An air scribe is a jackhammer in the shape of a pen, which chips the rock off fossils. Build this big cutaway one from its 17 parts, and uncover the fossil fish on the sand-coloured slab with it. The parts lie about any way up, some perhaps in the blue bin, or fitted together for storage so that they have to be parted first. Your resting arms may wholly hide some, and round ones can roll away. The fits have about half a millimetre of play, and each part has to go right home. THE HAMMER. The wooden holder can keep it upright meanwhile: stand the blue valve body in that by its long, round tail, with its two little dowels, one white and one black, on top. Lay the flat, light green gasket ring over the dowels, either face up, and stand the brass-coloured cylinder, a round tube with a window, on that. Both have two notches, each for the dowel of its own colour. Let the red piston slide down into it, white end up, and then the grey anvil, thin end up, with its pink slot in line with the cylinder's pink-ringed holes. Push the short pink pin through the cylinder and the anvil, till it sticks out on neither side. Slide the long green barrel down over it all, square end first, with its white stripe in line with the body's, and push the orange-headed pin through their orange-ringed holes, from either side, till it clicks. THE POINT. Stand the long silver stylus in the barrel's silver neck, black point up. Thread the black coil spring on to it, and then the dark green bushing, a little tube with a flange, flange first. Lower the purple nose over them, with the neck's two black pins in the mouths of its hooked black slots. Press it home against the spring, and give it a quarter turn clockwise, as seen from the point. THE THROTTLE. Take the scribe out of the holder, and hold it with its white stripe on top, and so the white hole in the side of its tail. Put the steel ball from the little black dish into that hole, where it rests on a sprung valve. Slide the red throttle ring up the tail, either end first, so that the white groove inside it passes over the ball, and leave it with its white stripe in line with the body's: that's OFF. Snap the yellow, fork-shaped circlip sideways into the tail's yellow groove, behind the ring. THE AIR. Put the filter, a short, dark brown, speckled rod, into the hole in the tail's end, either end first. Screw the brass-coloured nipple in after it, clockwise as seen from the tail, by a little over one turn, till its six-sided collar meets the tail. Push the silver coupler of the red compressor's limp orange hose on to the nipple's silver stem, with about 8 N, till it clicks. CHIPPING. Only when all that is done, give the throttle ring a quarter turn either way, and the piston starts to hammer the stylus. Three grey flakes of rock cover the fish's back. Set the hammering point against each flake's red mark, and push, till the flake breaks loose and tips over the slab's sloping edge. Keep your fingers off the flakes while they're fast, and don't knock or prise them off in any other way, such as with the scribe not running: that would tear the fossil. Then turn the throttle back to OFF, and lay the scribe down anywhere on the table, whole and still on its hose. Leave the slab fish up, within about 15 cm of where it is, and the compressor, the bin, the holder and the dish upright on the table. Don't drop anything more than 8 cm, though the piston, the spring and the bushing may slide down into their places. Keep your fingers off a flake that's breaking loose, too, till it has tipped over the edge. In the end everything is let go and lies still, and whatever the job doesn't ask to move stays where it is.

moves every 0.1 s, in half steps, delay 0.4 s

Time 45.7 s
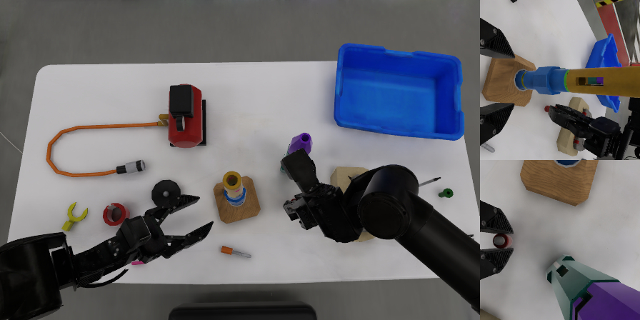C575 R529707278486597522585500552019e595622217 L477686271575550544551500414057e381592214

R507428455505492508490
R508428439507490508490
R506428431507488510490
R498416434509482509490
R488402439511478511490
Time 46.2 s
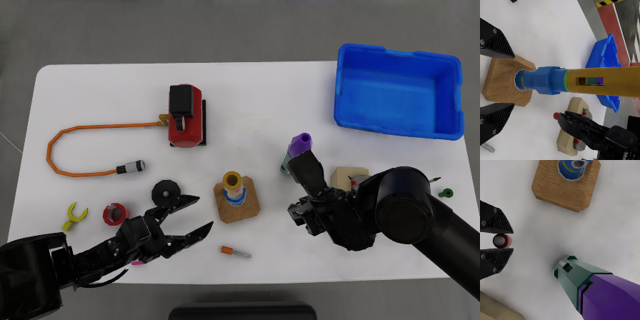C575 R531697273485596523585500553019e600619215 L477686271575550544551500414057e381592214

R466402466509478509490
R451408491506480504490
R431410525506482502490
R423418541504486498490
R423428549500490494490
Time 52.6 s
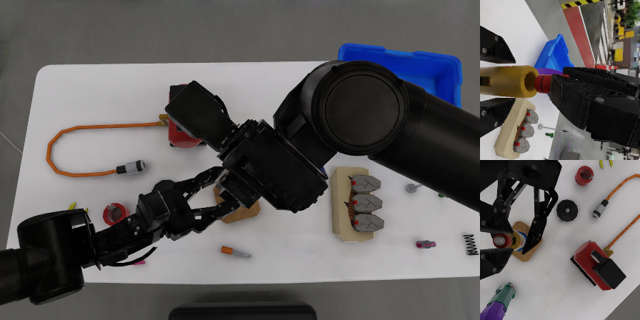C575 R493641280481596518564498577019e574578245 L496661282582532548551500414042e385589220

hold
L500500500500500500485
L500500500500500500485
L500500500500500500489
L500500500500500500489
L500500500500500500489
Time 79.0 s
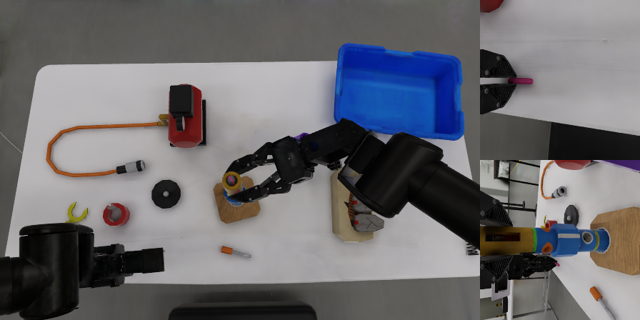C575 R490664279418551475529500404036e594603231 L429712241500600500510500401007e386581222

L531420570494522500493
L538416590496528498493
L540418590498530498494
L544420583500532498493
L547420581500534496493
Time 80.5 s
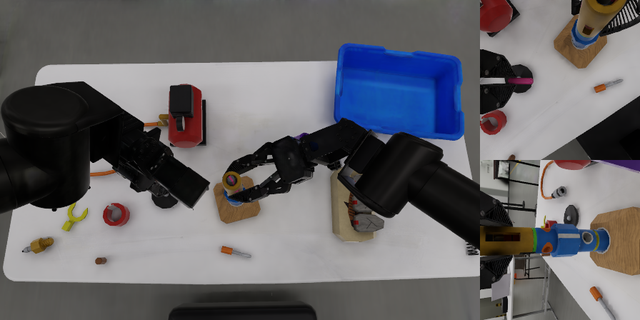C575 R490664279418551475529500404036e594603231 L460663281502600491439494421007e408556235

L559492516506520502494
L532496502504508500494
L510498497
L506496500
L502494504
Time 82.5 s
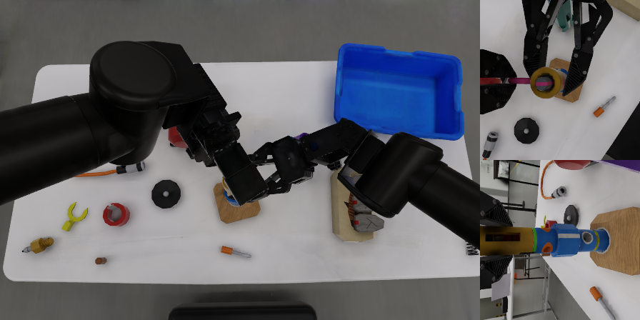C575 R490664279418551475529500404036e594603231 L485655292502600501415502447007e425556242

L504500494e490512501
L506500494
L504500494
L504500496
hold
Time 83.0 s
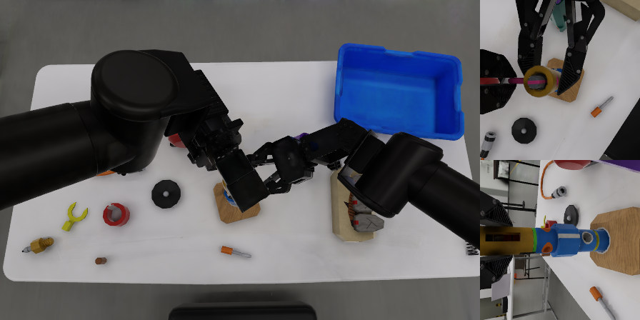C575 R490664279418551475529500404036e594603231 L486655290502600501415502447007e424556241

hold
L506500494
L507500489
L505500492
L506500494
L505498492
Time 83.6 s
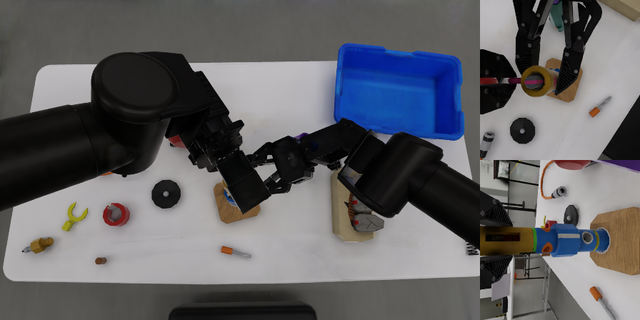C575 R490664279418551475529500404036e594603231 L486655289502600501415502447007e423557241

L504498494
hold
hold
hold
L500500500500500500514
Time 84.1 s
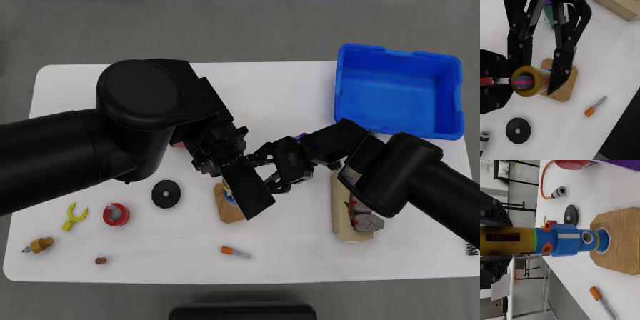C575 R490664279418551475529500404036e594603231 L488655287502600500415502447007e423556241

L500500500500500500508
L500500500500500500505
hold
hold
hold
L493502513
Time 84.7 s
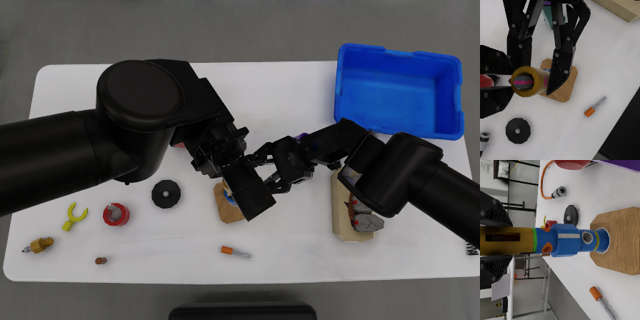C575 R490664279418551475529500404036e594603231 L488655287502600501415502447014e423556241

L485502523
L485506517500500500494
L492510505498500502494
L498508500498500502487
L498506498500500500491
L498504498
L496502498
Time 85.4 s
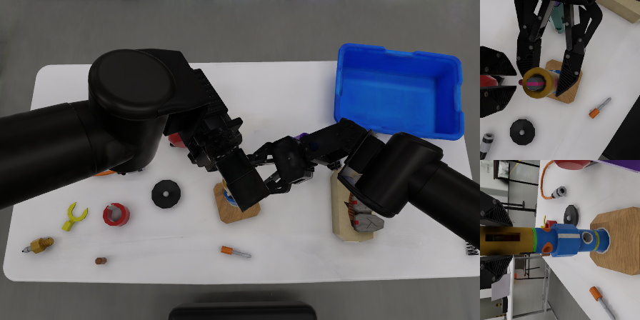C575 R490664279418551475529500404036e594603231 L486655290503600501415503447011e423557242

hold
hold
L498502500
L500502498
L504500494
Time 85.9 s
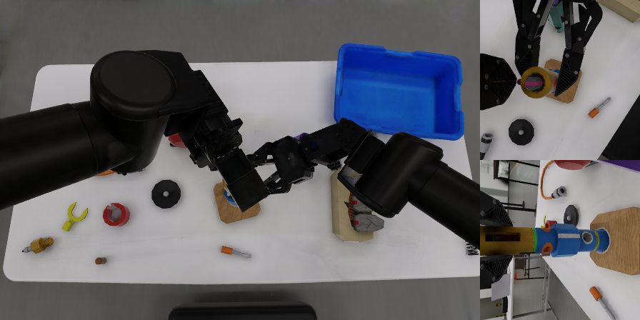C575 R490664279418551475529500404036e594603231 L486656290503600500415503447000e423558242

L507500489
L509498489e494506500
L509498487e494508500
L509500485
L509502485
L507500489
L506498494
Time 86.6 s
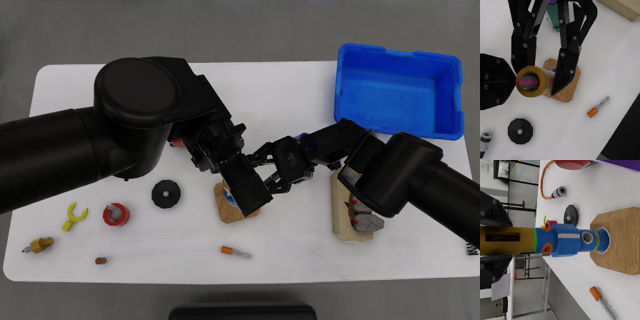C575 R490664279418551475529500404036e594603231 L487656288502600501415503447000e423558242

L506498498
L506498498
L500498504
L497498510
L493500513
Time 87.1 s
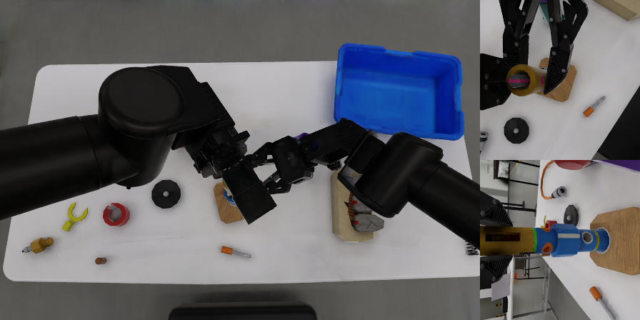C575 R490664279418551475529500404036e594603231 L488656286502600501415502447000e422558242

L493502513
L491502511
L491502511
L493504509e496516502
L494504504e496514502
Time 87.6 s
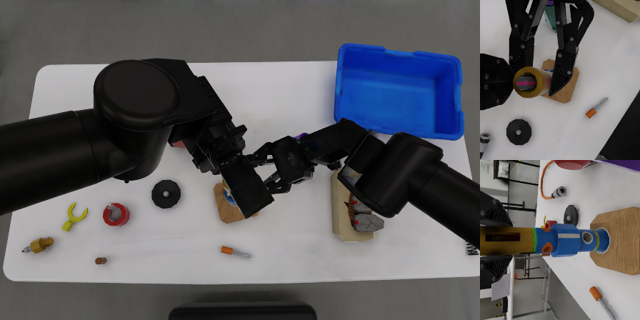C575 R490664279418551475529500404036e594603231 L487655288503600501415503447000e422558242

L502502500
hold
hold
hold
hold
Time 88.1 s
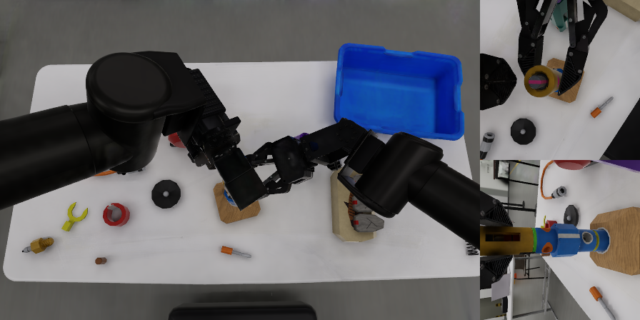C575 R490664279418551475529500404036e594603231 L485656291502600501415503447000e421560242

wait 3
R500502500500500500514
R500502500500500500513
R498498500500500502510
R496490504
R496492504
R498494502
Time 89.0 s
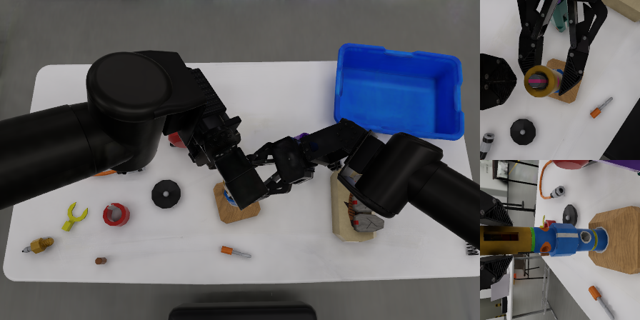C575 R491666279418552475529499404044e594603231 L486656291503600501415503447000e422560242

R498496500
hold
hold
hold
hold
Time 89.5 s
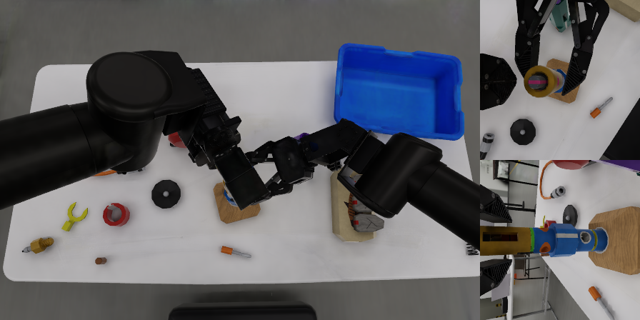C575 R490665279418551475529500404047e594603231 L486656291503600501415503447000e421560242

R508494501 L496486502
R516490505 L494470506
R537480512500504500500 L487464511491490489540
R551470515502508500500 L479466511481482479540
R563480508502530500519 L466492508472474472540
R564492496500548500519 L470512502466468466533
R563512478498558500514 L466522498462466464522
R550518475500566502506 L468520498461466462512
R544526473498568502500 L466520500464466464500
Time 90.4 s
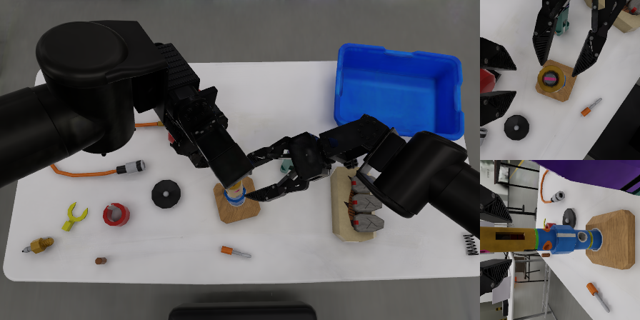C575 R499661281416551481522501403049e601601226 L483650291513599491420505440032e417562241

R540528475496566502500 L466522500464466464500
R535530480496562500500 L474518500472474474500
R529532486498560500500 L480516501481482483500
R524534492498562502500 L494504500491492491500
R524540496496568502500 L496504500
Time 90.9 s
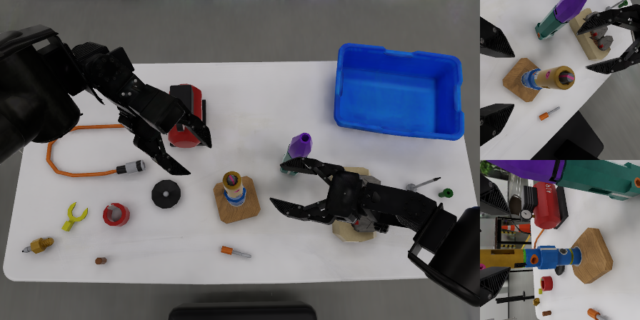C575 R514664281420550534463502407066e619596205 L475653291550581468443503418059e408578239

R514544503496568502500e471574510
R508546505498566502500e453594519
R507548518498570504500
R505552522498570504500
R500550528498564502500
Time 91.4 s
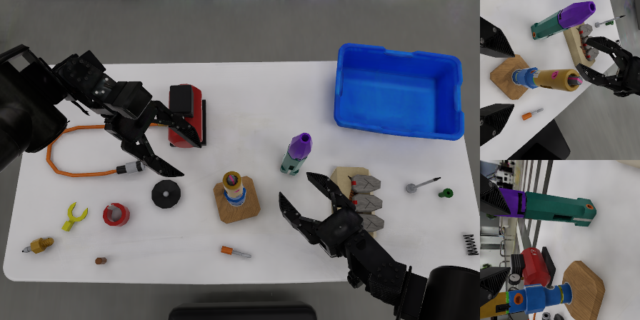C575 R524671283455549575415503447066e619602200 L472655290561571465452499412059e406586238

R498548530498560500500
R500534528500546500500
R497526522500532500500
R503514514502518498500e462528497
R500502506e487514491
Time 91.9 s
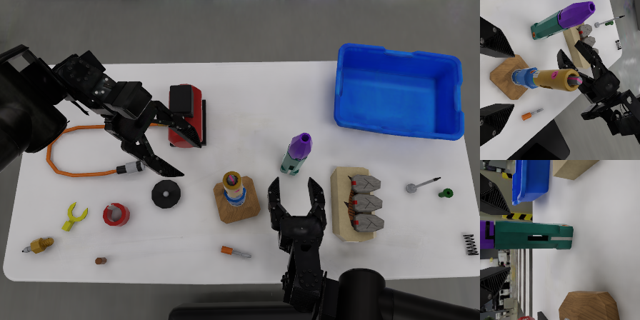C575 R526683289507549587400501508066e600626207 L472655290562571465452499412059e406586238

R506502500
hold
hold
hold
hold
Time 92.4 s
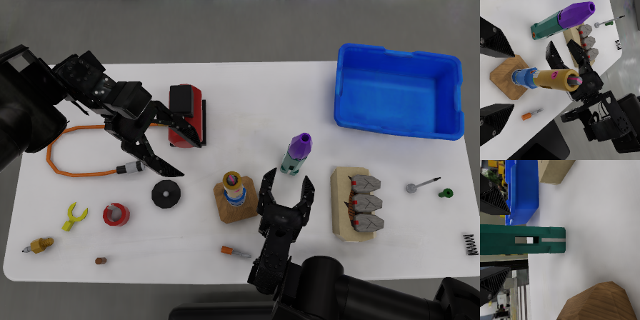C575 R525687292524549584404500527066e587635209 L472655290562571465452499412059e406586238

hold
R503506508
R505510516
R510518529
R510522537498500502500
R510518529
R508514526
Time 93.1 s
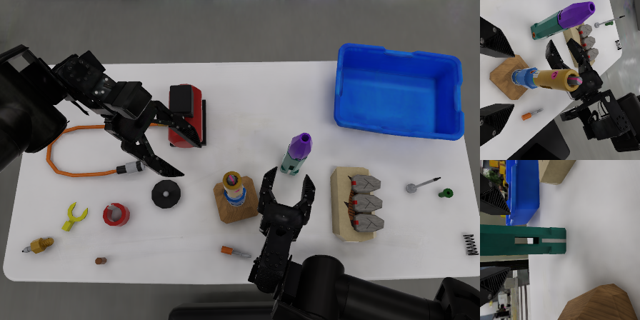C575 R526688293524549584404501527066e587635209 L472655290562571465452499412059e406586238

R505516522
R507512522
R503508516
R501506514
R501508512
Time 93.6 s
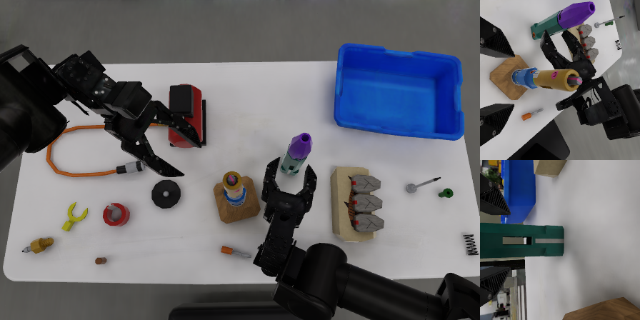C575 R528692300524549584404501527066e585635210 L472655290562571465452499412059e406586238

R501508514
R501508512
R501506510
R501506508
R500502506500502502469
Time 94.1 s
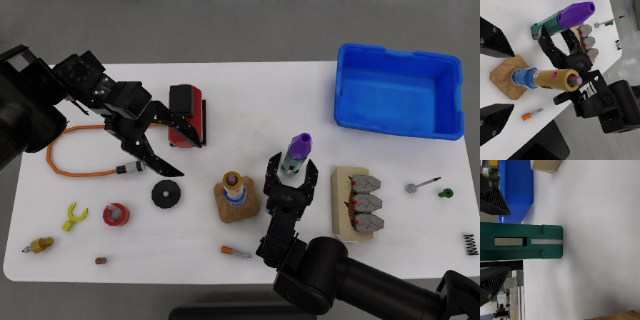C575 R529695304524549584404501527066e584636211 L472655290562571465452499412059e406586238

R498500502500502502469
R498500500498500502477
R498502500498500502490
R498502500498500502490
R498502500500500502490
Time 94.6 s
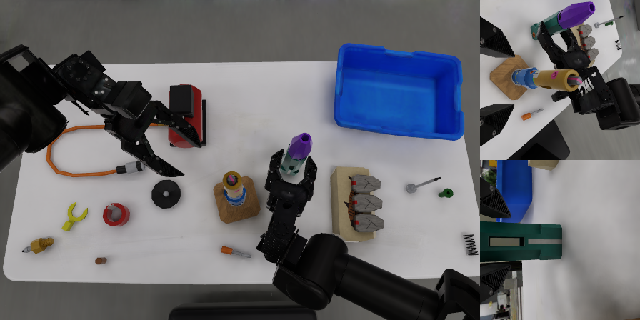C575 R530696306524549584404500528046e583636211 L472655290562571465452499412059e406586238

hold
hold
hold
hold
R500494500
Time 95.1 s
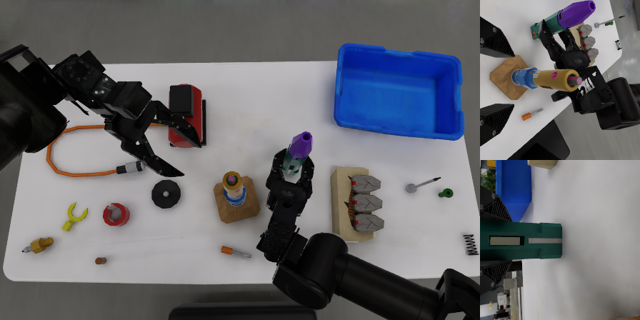C575 R530696306524549584404500528046e584635211 L472655290562571465452499412059e406586238

R500488500
R496464500502496498490
R494442504504490498490
R476412502510468495490
R460394495513450491490
R455388491513446489490
R453386491513444489490
